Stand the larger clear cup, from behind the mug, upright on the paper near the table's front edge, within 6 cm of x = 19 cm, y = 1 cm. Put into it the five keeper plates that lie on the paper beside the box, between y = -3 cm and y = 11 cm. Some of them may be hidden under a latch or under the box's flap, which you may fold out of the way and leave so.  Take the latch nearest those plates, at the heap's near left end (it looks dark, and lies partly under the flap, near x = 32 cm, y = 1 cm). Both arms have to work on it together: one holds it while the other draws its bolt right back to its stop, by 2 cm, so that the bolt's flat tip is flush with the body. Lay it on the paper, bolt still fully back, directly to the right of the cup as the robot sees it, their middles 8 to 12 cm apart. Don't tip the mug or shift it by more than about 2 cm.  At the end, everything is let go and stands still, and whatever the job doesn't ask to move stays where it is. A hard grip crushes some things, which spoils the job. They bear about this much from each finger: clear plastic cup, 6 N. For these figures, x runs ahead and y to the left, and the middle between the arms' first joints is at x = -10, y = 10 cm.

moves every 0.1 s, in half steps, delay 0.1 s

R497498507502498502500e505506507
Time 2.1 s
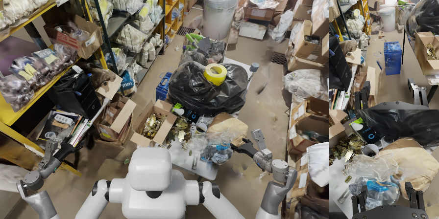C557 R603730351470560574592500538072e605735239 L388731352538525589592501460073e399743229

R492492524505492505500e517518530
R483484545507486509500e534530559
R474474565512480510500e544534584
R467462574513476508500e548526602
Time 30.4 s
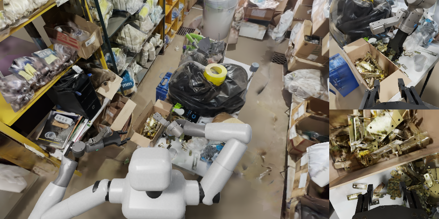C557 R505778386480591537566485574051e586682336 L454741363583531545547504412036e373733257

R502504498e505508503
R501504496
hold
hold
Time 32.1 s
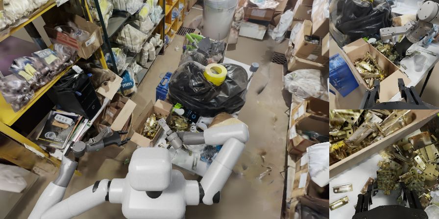C557 R517788384497585552579470553051e587689340 L454741362584531545547504412036e373733257

R504504497
hold
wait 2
R499506506
R496508511
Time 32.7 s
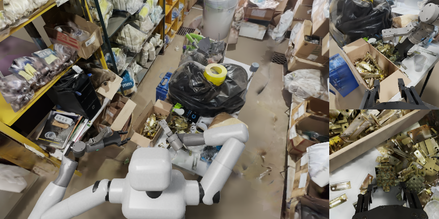C557 R517789384497586552580471553051e587690340 L454741362584531545547504412036e373733257

R496508515
R496508515e503522508
R498508514e506526509
R498508511
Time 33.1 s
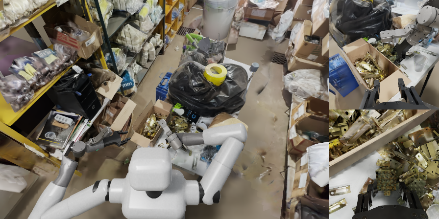C557 R516791386497586552579471553051e587692341 L454741362584531545547504412036e373733257

R498506511
R498504511
R498504511
R498504511
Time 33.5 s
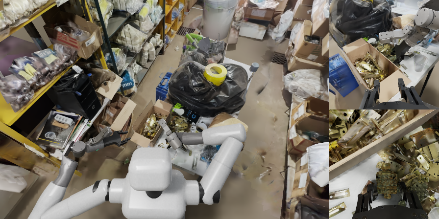C557 R516792387497586552580471553051e587695342 L454741362584531545547504412036e373733257

R499506508e503518506
R499504508e505520505
R499504508
R499502508
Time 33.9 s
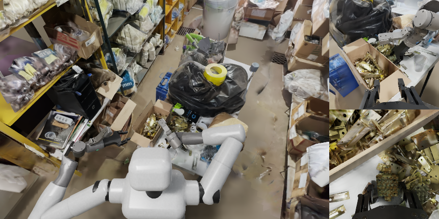C557 R515793388497586552580471553051e587697343 L454741362584531545547504412036e373733257

R499502508
R499502506
R499504508
R499504508
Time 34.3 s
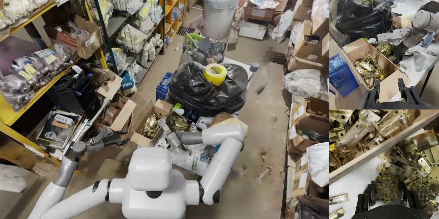C557 R515794389497586552580471553051e587697343 L454741362584531545547504412036e373733257

R501504508
R501506506
R501506506e503516504
R501504506e503516504
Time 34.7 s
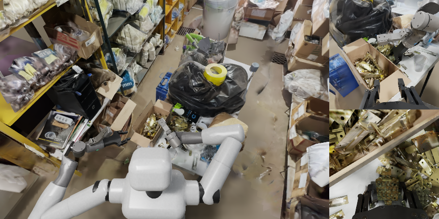C557 R515795389497586552579470553051e587698343 L454741362584531545547504412036e373733257

R501502506
R501500506
R501498506
R501498506
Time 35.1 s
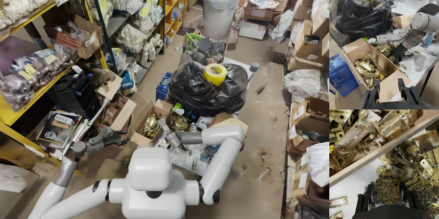C557 R515795390497586552580471553051e587700344 L454741362584531545547504412036e373733257

R501498506
hold
hold
hold
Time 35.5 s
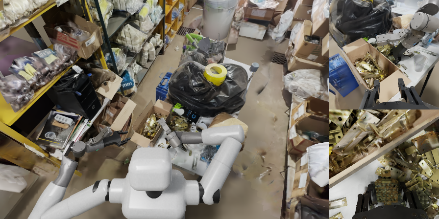C557 R515795390497585552580471553051e587700344 L454741362584531545547504412036e373733257

hold
R500500500500500500460
R500500500500500500460
R500500500500500500461
R500500500500500500461
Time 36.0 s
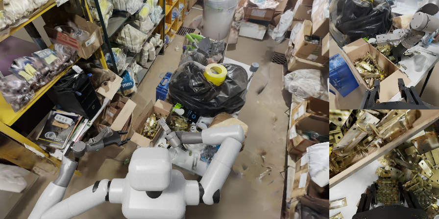C557 R515795390497585552580471553040e587700344 L454741362584531545547504412036e373733257

R500500500500500500461
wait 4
R503490495
R507478493
R507472491500496500490
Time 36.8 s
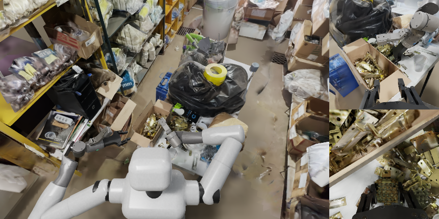C557 R516793390498586552580471552040e589699342 L454741362584531545547504412036e373733257

R507470491500494502490
R504472487497484507490
R499474484495474509490
R499476480495474509490
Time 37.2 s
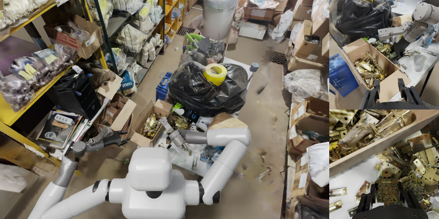C557 R517788388489586549574475562040e595697337 L454741362584531545547504412036e373733257

R498478476495474509490
R496480474498474511490
R496480476498476511490
R496482474495476509490
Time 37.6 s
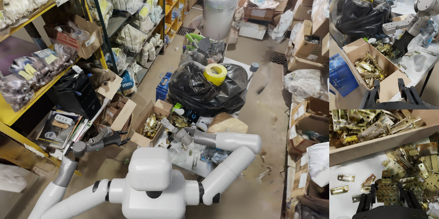C557 R515784383474586543563481576040e604697329 L454741362584531545547504412036e373733257

R496480476495476509490
R494480475495476509490
R494480475495476509490
R496480476495474509490
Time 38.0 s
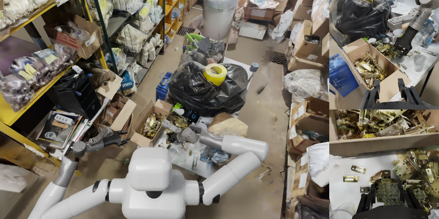C557 R514779378459585533546488588040e609698321 L454741362584531545547504412036e373733257

R497480478495474509490
R499478484496478511490
R498478484496476511490
R498478484497476509490
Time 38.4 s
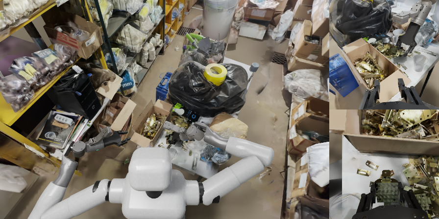C557 R513775373448583521529494595040e612699317 L454741362584531545547504412036e373733257

R498478484497476509490
R497478482496476511490
R498480484496478511490
R495480483497476509490
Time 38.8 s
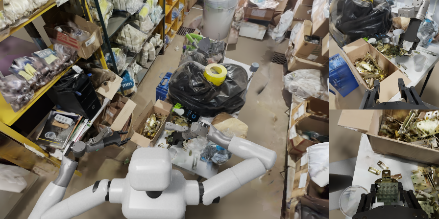C557 R512771369441580510514498599040e613698315 L454741362584531545547504412036e373733257

R495480483497476509490
R495480483498476511490
R497480482495476509490
R497482480495476509490
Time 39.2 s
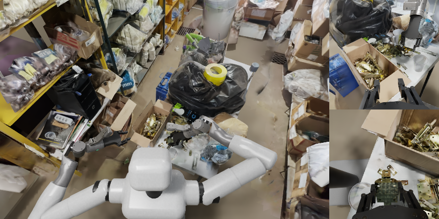C557 R511767365435576496496501600040e613698315 L454741362584531545547504412036e373733257

R497482482497476509490
R498490490499486504490
R498496498
hold
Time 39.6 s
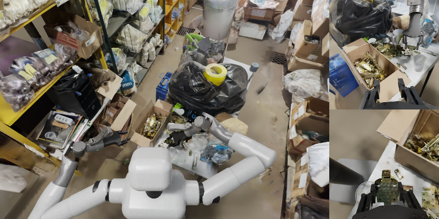C557 R511765363433574488485502599040e612697317 L454741362584531545547504412036e372733258

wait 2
L504502501500504502500e495496509
L517506507501508504500e486484527
L537514514501512504500e478470550
L555524518501516506500e473460573
